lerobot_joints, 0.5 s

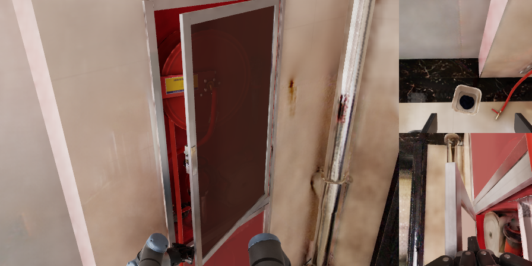R joints -43 -122 -55 -155 46 -20, 570 -149 1003, 8 -94 -34, 100 8 1, 1. L joints -45 -52 -112 -87 71 43, 366 344 1039, 45 -1 -89, -2 -100 0, 87. Camera -286 477 2069, 70 -56 -44, -64 -77 -4
{"right_j1.pos": -43.1, "right_j2.pos": -121.6, "right_j3.pos": -55.1, "right_j4.pos": -154.9, "right_j5.pos": 45.8, "right_j6.pos": -20.5, "right_grip.pos": 1, "left_j1.pos": -44.9, "left_j2.pos": -52.3, "left_j3.pos": -111.5, "left_j4.pos": -86.7, "left_j5.pos": 71.0, "left_j6.pos": 42.6, "left_grip.pos": 100}

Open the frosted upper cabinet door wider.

{"right_j1.pos": -43.4, "right_j2.pos": -112.9, "right_j3.pos": -64.0, "right_j4.pos": -157.3, "right_j5.pos": 59.1, "right_j6.pos": -1.7, "right_grip.pos": 0, "left_j1.pos": -44.9, "left_j2.pos": -52.3, "left_j3.pos": -111.5, "left_j4.pos": -86.7, "left_j5.pos": 71.0, "left_j6.pos": 42.6, "left_grip.pos": 100}
